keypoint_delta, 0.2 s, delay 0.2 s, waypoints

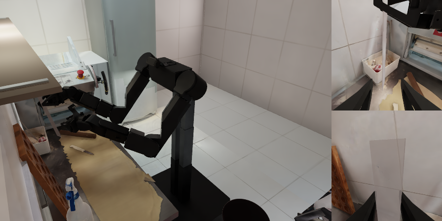R -632 551 1087, -51 3 -86, -84 18 51, 36. L -525 648 1069, -93 18 32, 31 -11 95, 44. Camera 867, 0 48 88, 100 0 0

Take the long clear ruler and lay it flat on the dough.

R514503498502501500508498494 L485506500500506495503506504
